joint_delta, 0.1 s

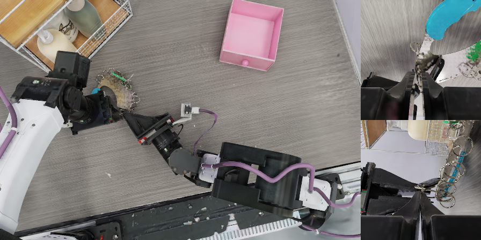R joints 64 132 48 88 40 82, 295 118 93, 91 41 4, 7 -7 -99, 3. L joints -18 102 74 -62 5 -110, 304 155 92, -1 -9 -100, 100 3 -1, 7. Camera 149 21 745, 16 -4 -99, -21 -98 1

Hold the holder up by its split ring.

R497498495514490500497 L500500500500500500497
